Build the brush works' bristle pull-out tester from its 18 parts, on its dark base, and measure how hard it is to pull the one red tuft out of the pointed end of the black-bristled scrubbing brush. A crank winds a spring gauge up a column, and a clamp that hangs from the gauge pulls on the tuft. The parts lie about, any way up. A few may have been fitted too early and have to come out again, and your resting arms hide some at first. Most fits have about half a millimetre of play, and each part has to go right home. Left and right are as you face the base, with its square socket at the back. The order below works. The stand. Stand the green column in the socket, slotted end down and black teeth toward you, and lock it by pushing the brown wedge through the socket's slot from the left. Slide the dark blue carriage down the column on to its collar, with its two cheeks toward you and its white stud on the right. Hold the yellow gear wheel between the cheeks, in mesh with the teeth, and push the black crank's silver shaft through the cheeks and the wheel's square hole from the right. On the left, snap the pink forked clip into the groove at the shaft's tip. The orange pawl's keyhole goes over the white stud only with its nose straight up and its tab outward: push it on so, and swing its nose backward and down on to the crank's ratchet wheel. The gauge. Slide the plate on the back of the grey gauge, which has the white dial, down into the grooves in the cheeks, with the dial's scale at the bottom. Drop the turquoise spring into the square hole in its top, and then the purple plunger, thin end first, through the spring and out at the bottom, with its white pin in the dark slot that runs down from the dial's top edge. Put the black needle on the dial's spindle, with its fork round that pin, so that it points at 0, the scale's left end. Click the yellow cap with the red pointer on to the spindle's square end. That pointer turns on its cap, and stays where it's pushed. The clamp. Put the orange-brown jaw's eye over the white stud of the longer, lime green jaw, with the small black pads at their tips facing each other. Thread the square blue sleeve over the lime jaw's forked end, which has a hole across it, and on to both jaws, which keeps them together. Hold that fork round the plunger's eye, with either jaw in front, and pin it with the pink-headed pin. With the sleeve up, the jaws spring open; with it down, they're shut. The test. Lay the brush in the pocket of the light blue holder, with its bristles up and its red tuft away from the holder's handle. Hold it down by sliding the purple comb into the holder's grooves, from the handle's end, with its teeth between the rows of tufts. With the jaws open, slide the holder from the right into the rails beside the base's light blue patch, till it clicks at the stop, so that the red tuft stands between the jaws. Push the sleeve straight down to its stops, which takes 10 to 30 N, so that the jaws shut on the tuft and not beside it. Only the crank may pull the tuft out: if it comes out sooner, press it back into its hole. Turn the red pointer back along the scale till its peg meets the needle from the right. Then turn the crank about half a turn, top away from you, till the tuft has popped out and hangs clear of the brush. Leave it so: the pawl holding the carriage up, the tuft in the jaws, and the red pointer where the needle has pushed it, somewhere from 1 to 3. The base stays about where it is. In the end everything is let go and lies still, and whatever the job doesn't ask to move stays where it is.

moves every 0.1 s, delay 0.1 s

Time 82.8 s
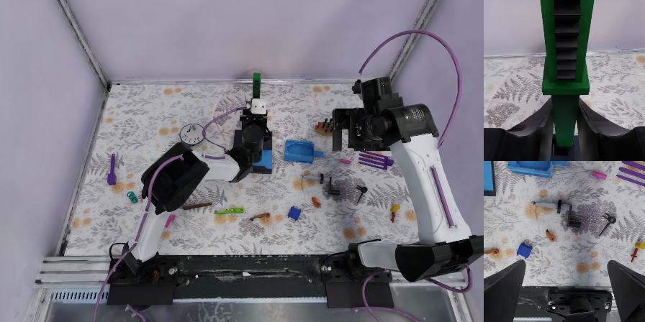C559 R570671369498583555600500503087 L510697421507496600600500493022

L498519498
L498520498498500502490
L498523498498500503490
L498526497497500504490
L497527497497500504490
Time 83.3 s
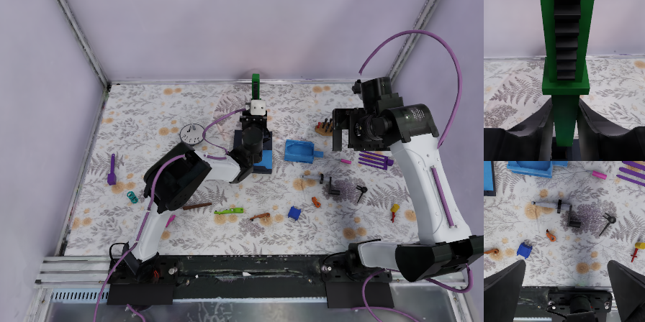C559 R570671369498583555600500503087 L510697422506493600600498493022

L497530496496500505490
L497533496495500506490
L497533496494500506490
L497536496493501507490
L497539497493501507490
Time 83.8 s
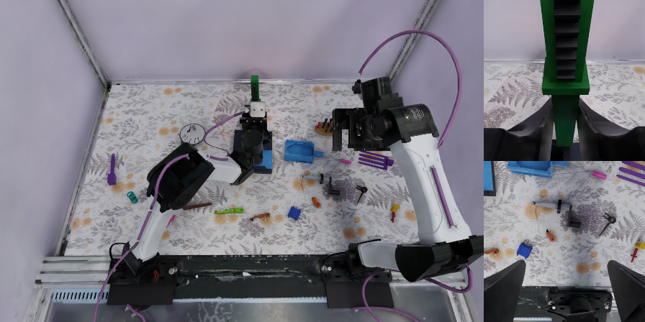C559 R570671369498583555600500503087 L510697422505489599600495495022

L497540497493501508490
L497543497492501508490
L496546497491501509490
L496547496491501510490
L496547496490501510490
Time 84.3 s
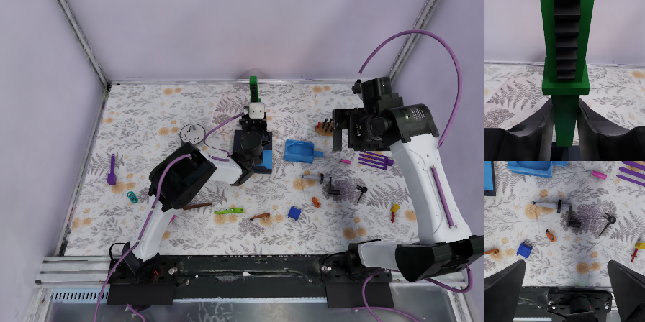C559 R570671369498583555600500503087 L510697422504487599600493495022

L497547496490501511490
L496547496489501511490
L496547496489501511490
L496547496489501512490
L497547496489501512490
